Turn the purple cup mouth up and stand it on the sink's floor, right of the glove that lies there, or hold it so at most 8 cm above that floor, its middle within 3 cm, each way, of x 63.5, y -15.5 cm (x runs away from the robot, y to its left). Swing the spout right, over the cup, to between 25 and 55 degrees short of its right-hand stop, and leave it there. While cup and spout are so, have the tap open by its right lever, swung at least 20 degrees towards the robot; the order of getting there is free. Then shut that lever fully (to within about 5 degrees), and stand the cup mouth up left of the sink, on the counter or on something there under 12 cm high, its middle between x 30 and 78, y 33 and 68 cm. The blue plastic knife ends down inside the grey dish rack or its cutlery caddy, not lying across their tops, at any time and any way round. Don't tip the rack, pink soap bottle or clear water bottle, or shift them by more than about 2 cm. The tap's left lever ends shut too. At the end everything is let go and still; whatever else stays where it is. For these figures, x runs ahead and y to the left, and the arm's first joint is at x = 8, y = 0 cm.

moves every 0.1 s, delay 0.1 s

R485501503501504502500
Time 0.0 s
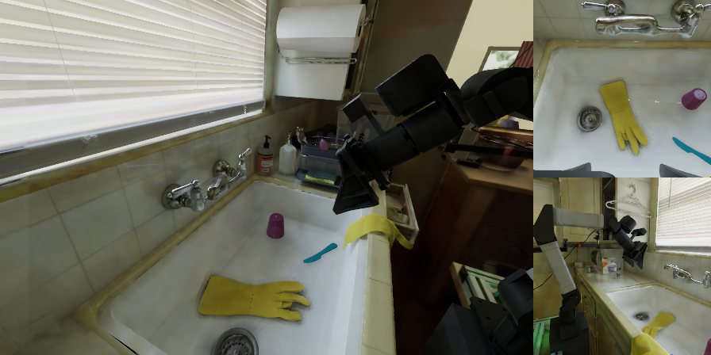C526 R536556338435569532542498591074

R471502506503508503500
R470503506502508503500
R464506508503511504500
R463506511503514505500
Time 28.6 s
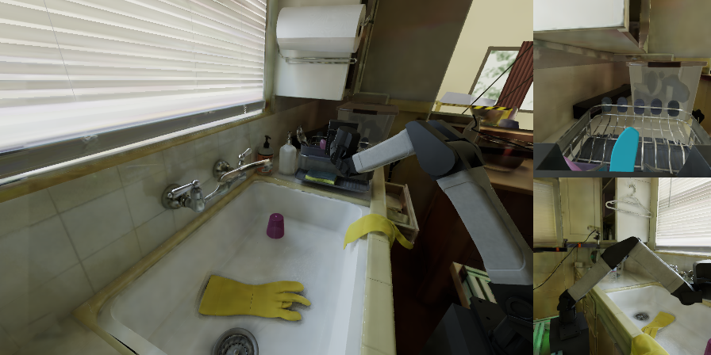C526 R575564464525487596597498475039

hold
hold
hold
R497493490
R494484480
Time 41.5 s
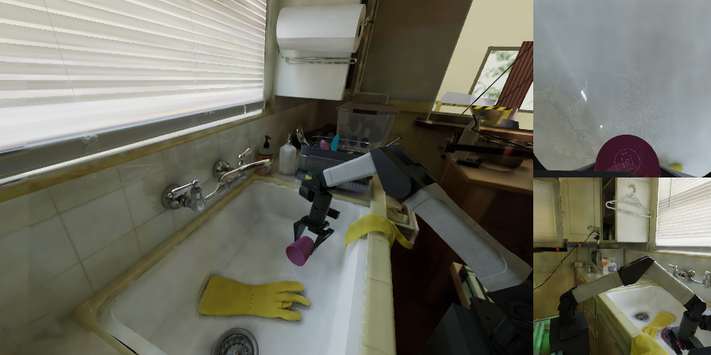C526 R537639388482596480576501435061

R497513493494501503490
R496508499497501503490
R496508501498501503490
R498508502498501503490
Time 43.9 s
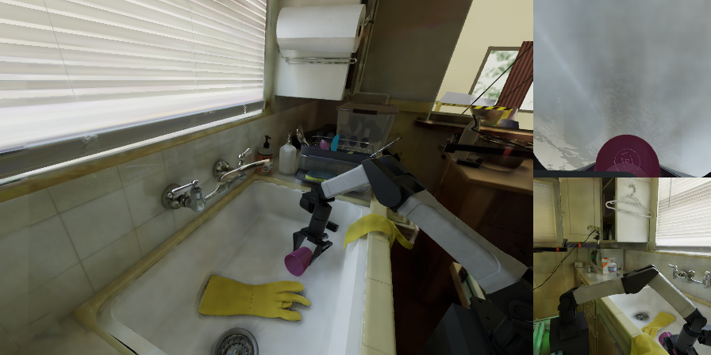C526 R537646386477594474575499434061

R499499501500500500514
R499499501500500500513
hold
hold
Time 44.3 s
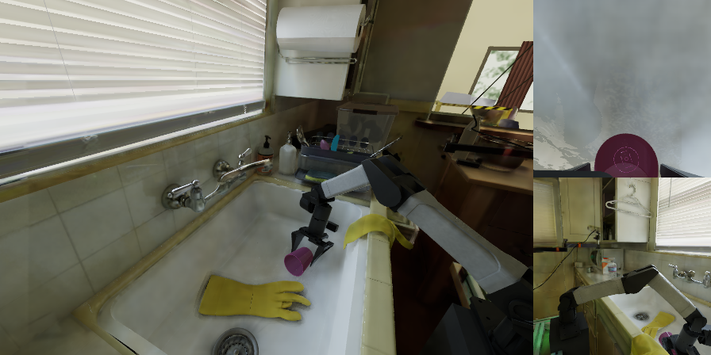C526 R537646386477594474575499434074

hold
hold
hold
hold
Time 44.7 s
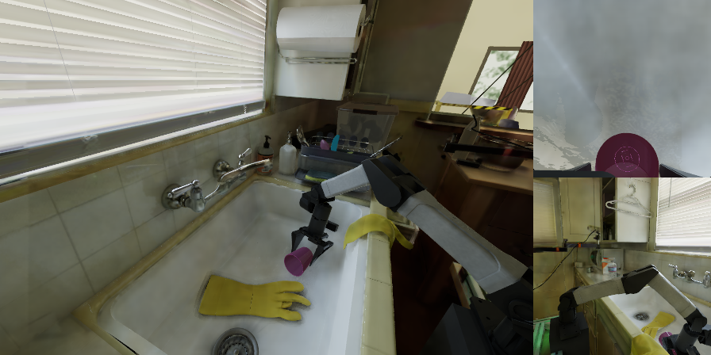C526 R536646387477594474575499434074

hold
R501501500506500494500
R501501501512500489500
R503500502518501483500
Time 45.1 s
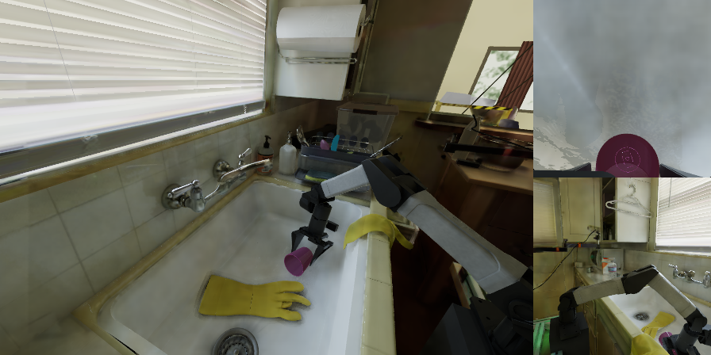C526 R538649386481595475575497434074

R499491507523500482500
R495482518528500482500
R495482522529501483500
R498485522529502482500
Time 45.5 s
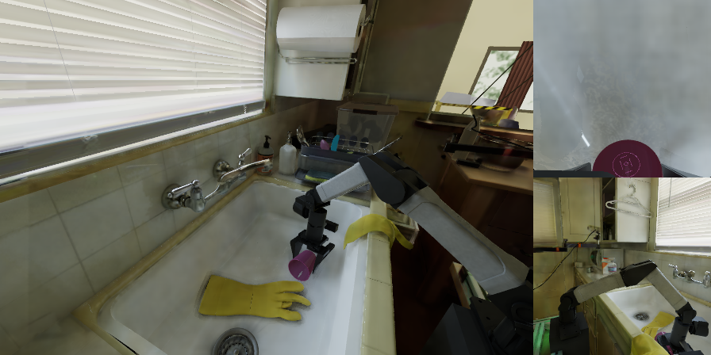C526 R538650383500600491576494436074

R502486520529503481500
R504486520529503481500
R503483520529503482500
R501480521530502482500
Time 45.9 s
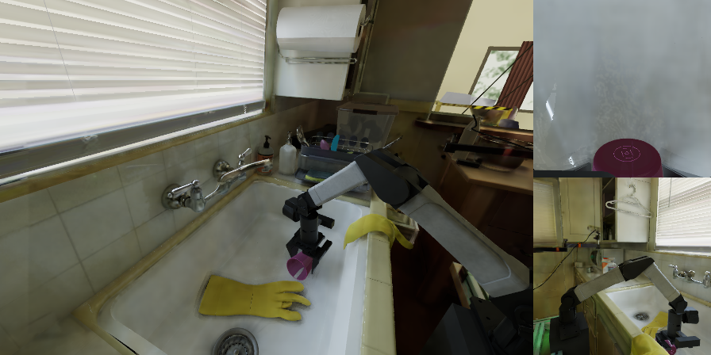C526 R539651383520597512576492436074

R501478521530502483500
R502478520530502483500
R503479518529503482500
R504480517529503482500
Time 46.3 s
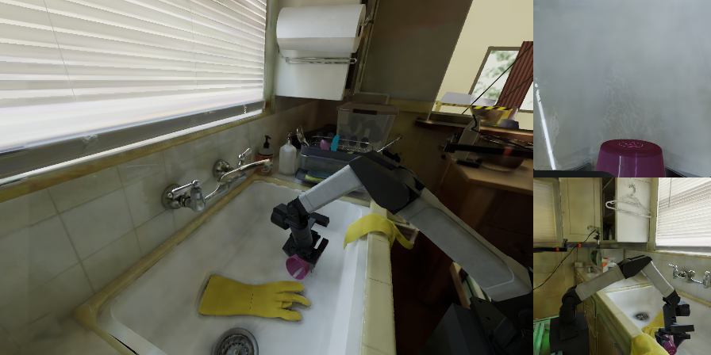C526 R538650385536587534576494436074

R505483516529503481500
R506488513527502481500
R509493509525502480500
R511493507518502485500
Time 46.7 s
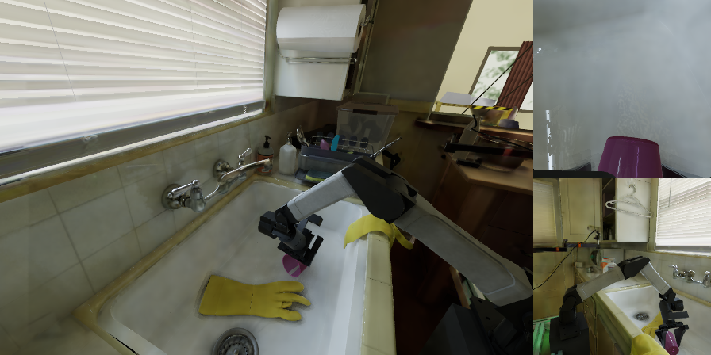C526 R537647388548569553576498435074

R511491507512502490500
R508489507508502495500
R505489508507501498500
R503492507506501499500
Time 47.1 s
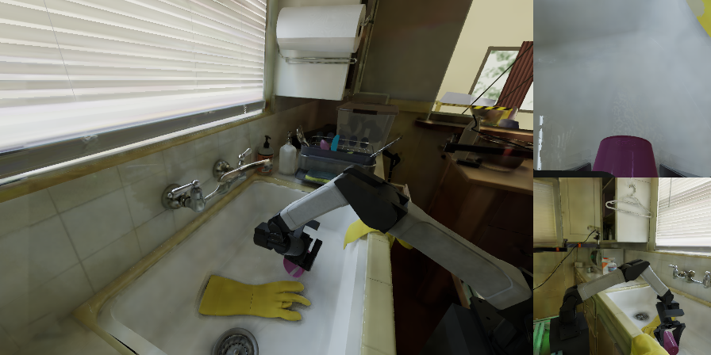C526 R538647388554561558575496434074

R503493506505501499500
R502494505503501500500
R501496503
R501497501
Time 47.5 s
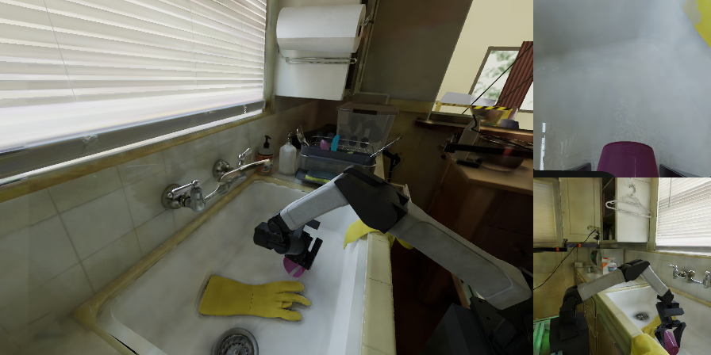C526 R539646389555559560575498434074

R500497501
R500497500
R500498500
R500498500
R499497500
